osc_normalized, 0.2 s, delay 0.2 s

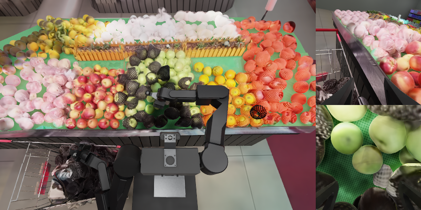R 426 49 87, 25 15 -96, 94 -27 20, 83. L 112 568 93, 50 86 -13, 86 -46 23, 41. Camera -136 45 1121, 46 1 -89, 0 -100 -1

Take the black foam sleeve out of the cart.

[0.003, -0.007, 0.009, -0.016, -0.010, 0.000, -0.68, -0.078, -0.012, -0.237, -0.092, 0.095, 0.059, 0.20]
